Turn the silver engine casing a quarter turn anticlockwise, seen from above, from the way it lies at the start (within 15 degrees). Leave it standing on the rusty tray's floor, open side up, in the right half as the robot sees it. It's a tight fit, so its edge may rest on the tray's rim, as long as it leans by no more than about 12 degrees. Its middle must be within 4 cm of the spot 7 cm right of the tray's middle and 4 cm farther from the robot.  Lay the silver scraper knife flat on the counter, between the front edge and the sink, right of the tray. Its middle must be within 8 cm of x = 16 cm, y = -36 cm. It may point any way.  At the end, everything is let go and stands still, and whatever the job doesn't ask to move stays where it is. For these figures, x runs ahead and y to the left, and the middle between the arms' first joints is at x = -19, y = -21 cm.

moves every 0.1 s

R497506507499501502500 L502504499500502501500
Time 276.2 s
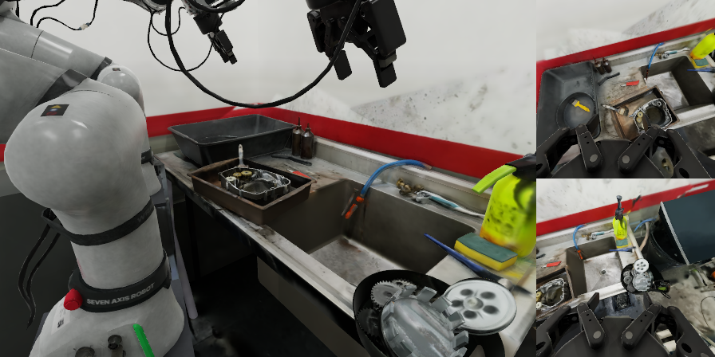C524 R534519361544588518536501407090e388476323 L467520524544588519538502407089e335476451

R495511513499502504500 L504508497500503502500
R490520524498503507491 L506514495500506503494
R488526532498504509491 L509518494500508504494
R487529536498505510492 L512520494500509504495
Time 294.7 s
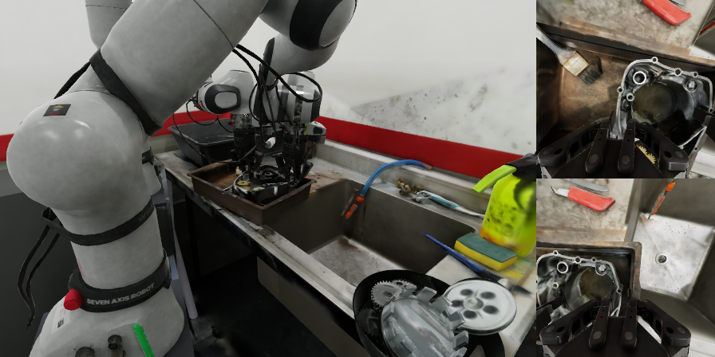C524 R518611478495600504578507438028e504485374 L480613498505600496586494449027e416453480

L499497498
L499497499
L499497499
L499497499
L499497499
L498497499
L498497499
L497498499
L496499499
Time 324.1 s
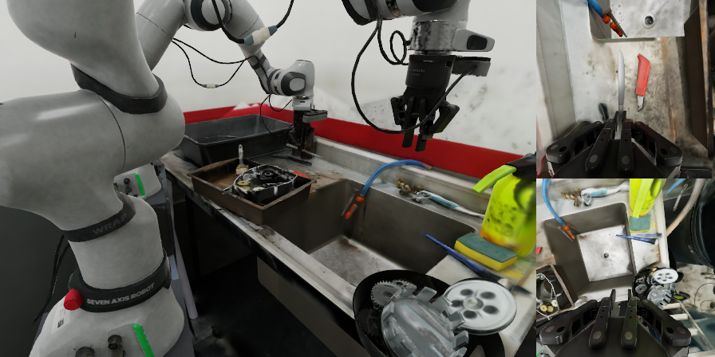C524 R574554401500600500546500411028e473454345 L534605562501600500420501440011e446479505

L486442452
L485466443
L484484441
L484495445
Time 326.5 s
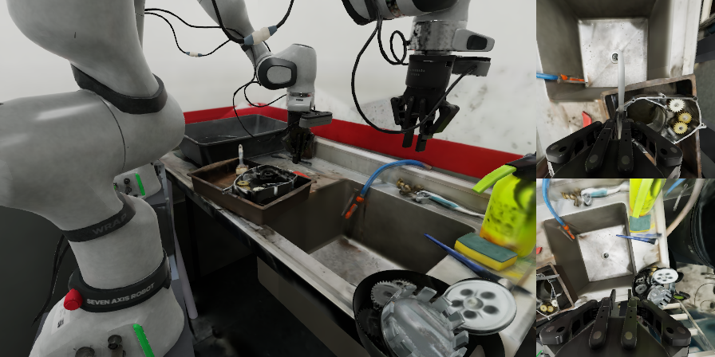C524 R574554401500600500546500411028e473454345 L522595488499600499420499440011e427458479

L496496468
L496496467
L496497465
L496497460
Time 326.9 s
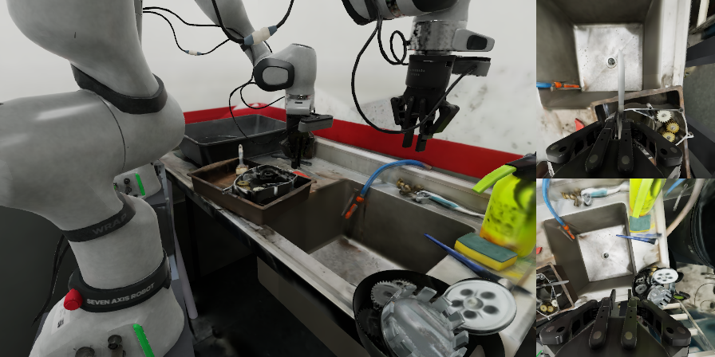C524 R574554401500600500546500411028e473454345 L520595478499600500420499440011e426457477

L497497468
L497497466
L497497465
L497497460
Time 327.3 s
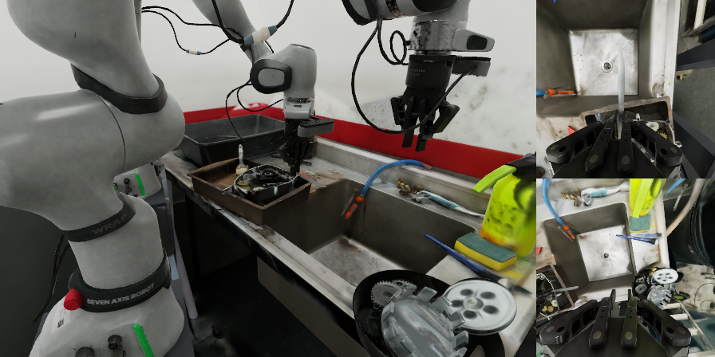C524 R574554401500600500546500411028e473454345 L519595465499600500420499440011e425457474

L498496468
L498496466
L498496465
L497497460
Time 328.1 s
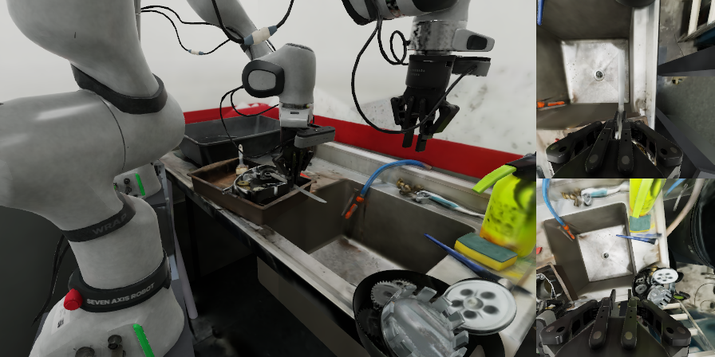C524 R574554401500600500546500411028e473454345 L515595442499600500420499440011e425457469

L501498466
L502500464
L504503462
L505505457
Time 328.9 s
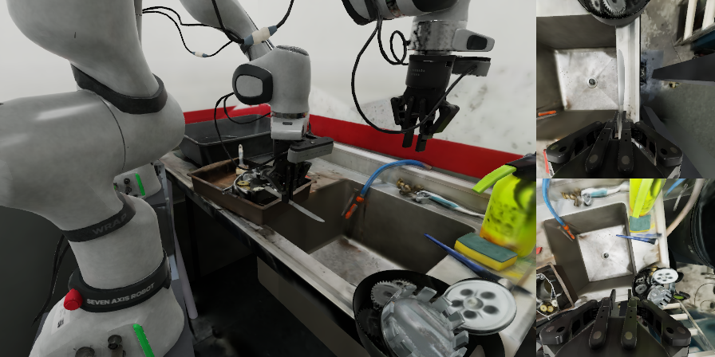C524 R574554401500600500546500411028e473454345 L510596423500600500420501441011e426458464

L509530470
L510536475
L511541482
L512547485
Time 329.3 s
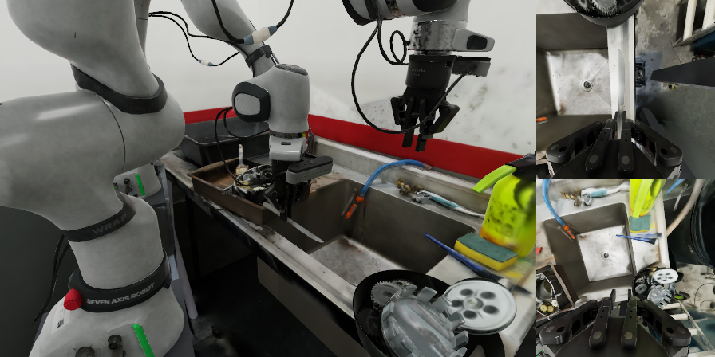C524 R574554401500600500546500411028e473454345 L509607415500600500419500441011e433462460

L512539488
L513539491
L513536494
L514534496
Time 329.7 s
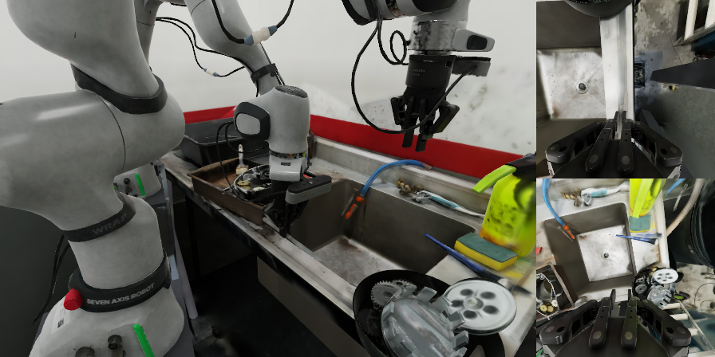C524 R574554401500600500546500411028e473454345 L509616413499600500419499441011e439467458

L513531497
L513528497
L512522497
L512519497
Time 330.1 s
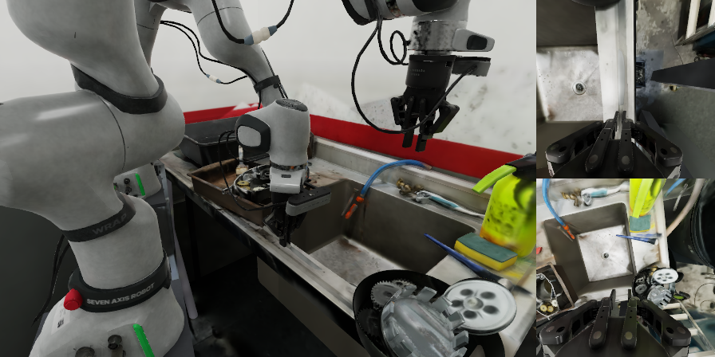C524 R574554401500600500546500411028e473454345 L509623413499600499419499441011e444471456

L512517497
L512516498
L512516498
L511517498
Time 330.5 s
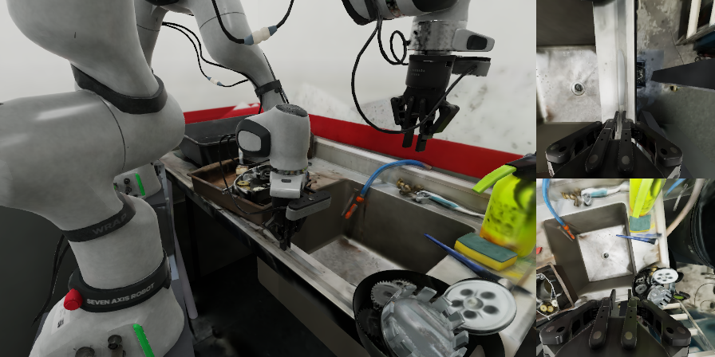C524 R574554401500600500546500411028e473454345 L509626413499600499419499441011e445473456

L511517498
L511514498
L511511498
L512509499
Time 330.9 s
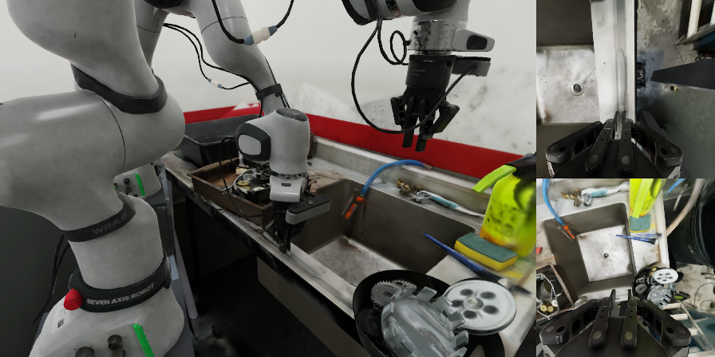C524 R574554401500600500546500411028e473454345 L510628413499600499420499441011e446474455

L512508499
L510507499
L506506499
L502504499
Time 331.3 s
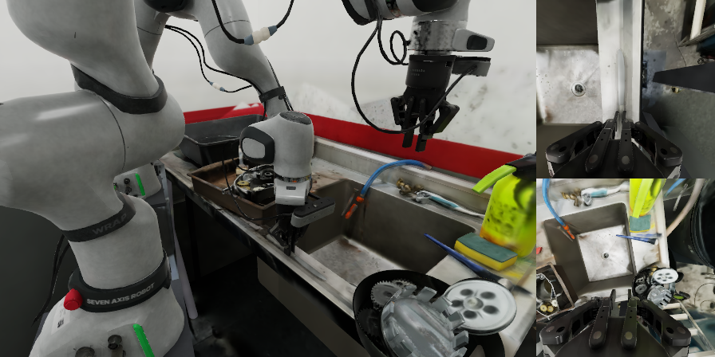C524 R574554401500600500546500411028e473454345 L512630413500600500421500439011e448476454

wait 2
L499497501
L499497501
L499497501
L499497501
L499497501
L499497501
L499497501
L499497501
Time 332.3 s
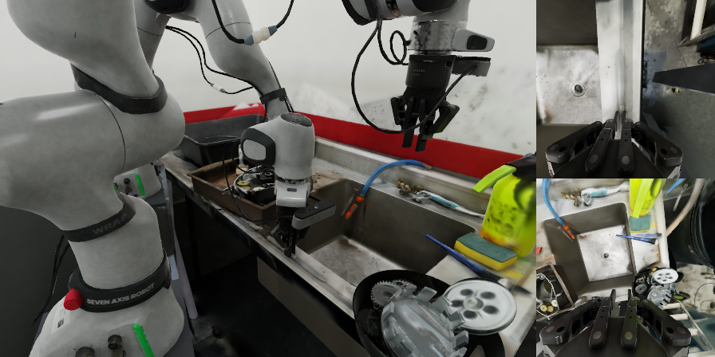C524 R574554401500600500546500411028e473454345 L513630412500600500421500439011e448477454

L498497501501501500518
L498498501501501500518
L498498501501500500518
L498499501500500500508
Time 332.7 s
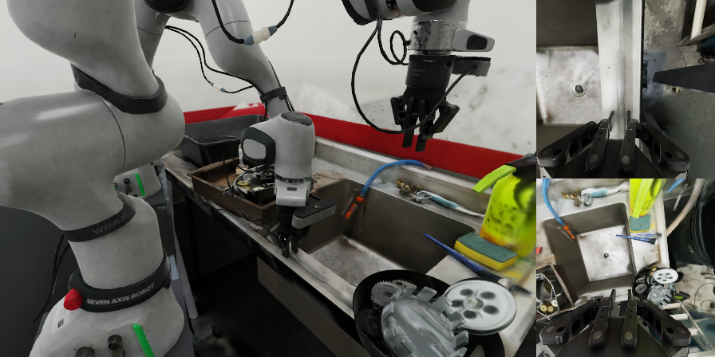C524 R574554401500600500546500411028e473454345 L513630412500600500420500439029e448476454

L498500502
L498501502
L497501502
L498501501
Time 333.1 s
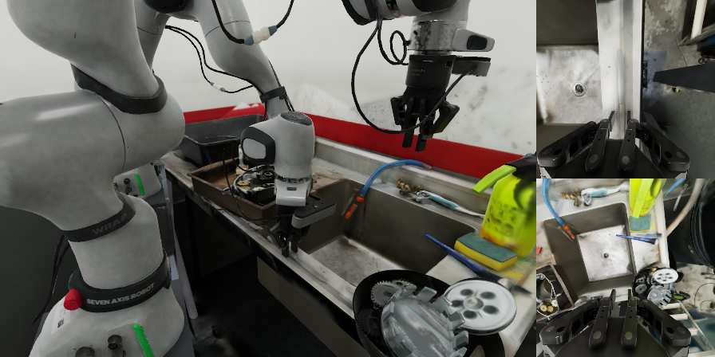C524 R575554401500600500546500411028e473454345 L513630413500600500420500439029e448476454

hold
hold
hold
L500491499
L500483499
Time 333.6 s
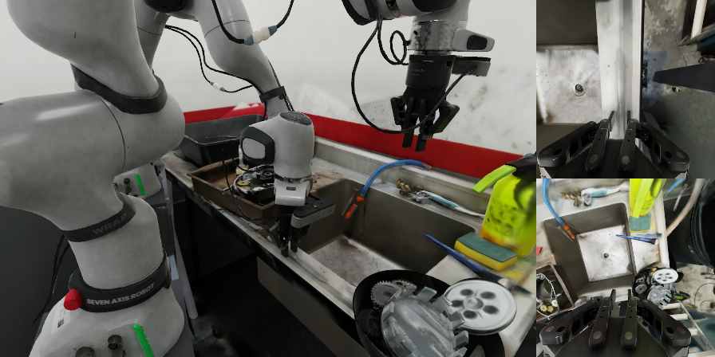C524 R575554401500600500546500411028e473454345 L512629413500600500420500439029e447475454

L500465500
L499450500
L497438500
L495432499
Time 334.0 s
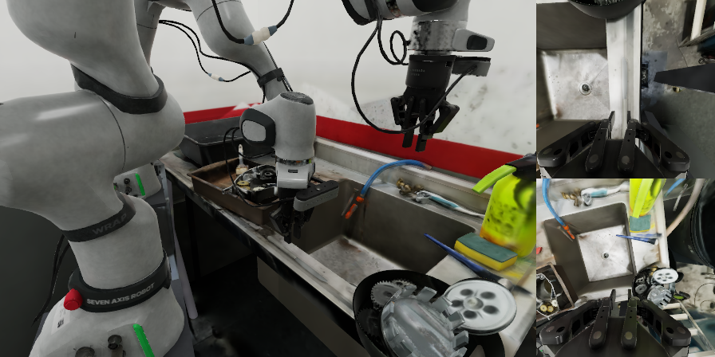C524 R575554401500600500546500411028e473454345 L514619413502600502420502440029e442470456

L494442500
L493455500498500503500
L493476499498501503500
L495492497497501503500
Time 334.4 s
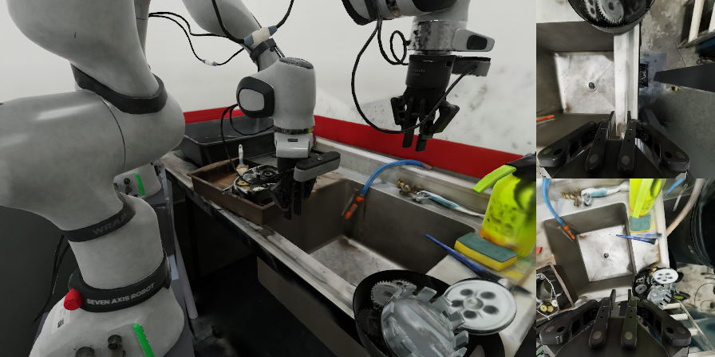C524 R575554401500600500546500411028e473454345 L513602414502600503421504439029e432462459

L496501496497501503500
L497505495497501503500
L498504495497501503500
L499503494497501503500
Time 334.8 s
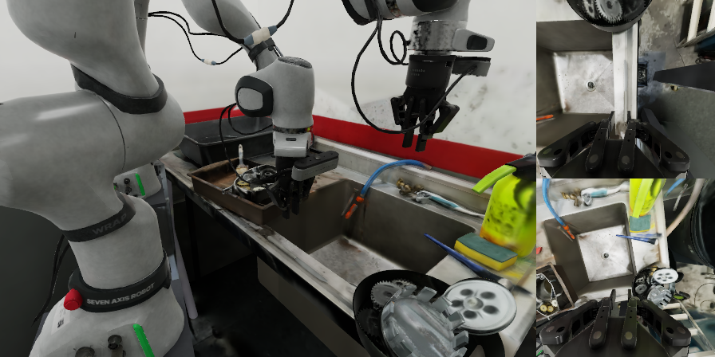C524 R575554401500600500546500411028e473454345 L512602414502600503421503439029e432462460

L500503495497500502500
L501503496
L502503497
L502503497
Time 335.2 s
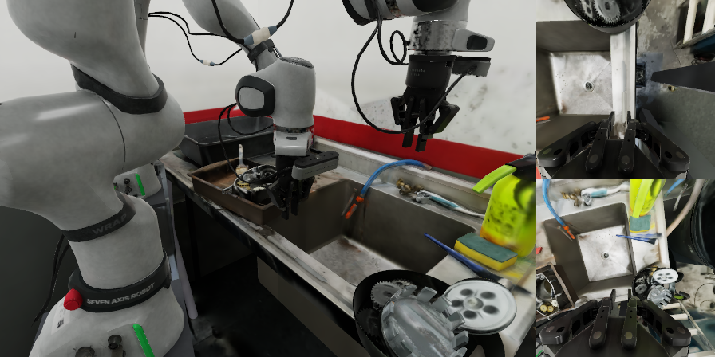C524 R575554401500600500546500411028e473454345 L512602413500600500421500439029e432462460

L503502497
L503501497
L504500498
L503500499
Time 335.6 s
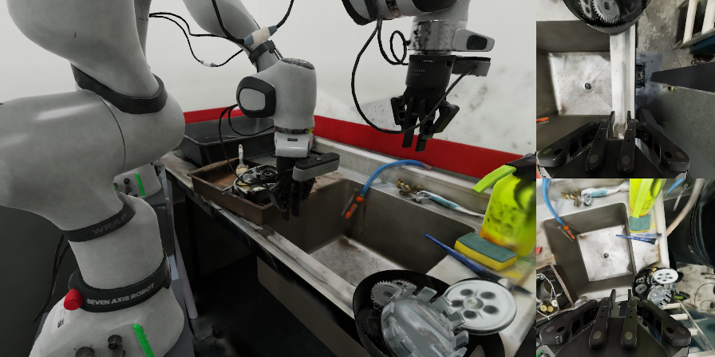C524 R574554401500600500546500411028e473454345 L512602413500600500421500439029e433462460

hold
hold
hold
hold
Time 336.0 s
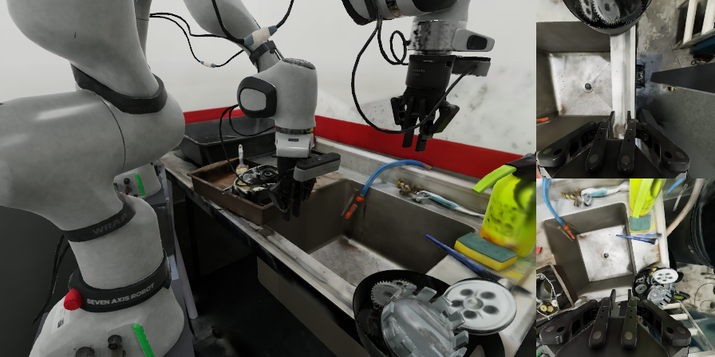C524 R574554401500600500546500411028e473454345 L513602412500600500421500439029e433462460

hold
hold
hold
hold
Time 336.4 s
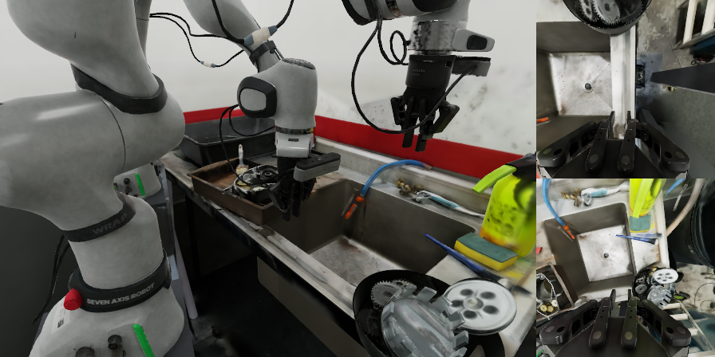C524 R574554401500600500546500411028e473454345 L513602412500600500421500439029e433462460

hold
hold
hold
hold
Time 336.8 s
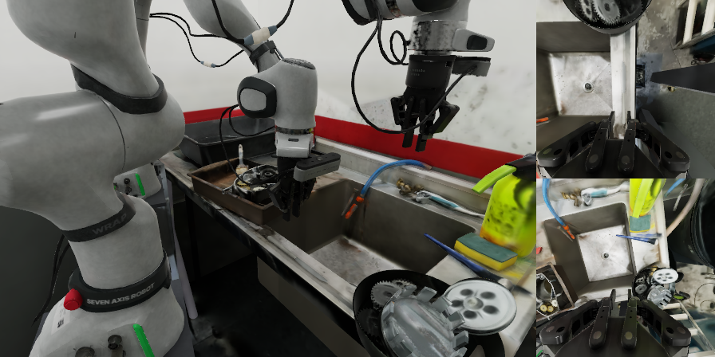C524 R574554401500600500546500411028e473454345 L513602412500600500421500439029e433462460

done
